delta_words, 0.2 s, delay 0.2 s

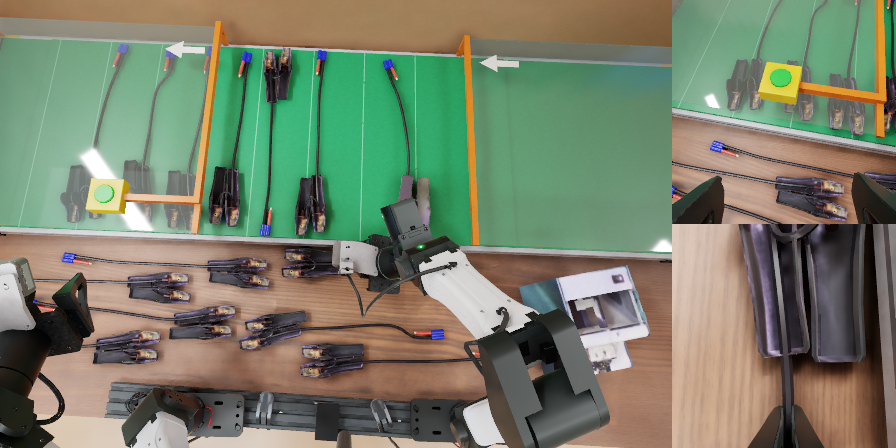R 60 843 124, -50 86 3, 5 0 100, 6. L -361 575 59, -14 64 76, 99 1 17, 64. Camera 858, 2 97 25, 100 -2 0

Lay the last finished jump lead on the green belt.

R left 3 up 31 away 5 tipaway 2 tipleft 1 close 6 L right 0 tipaway 0 open 1
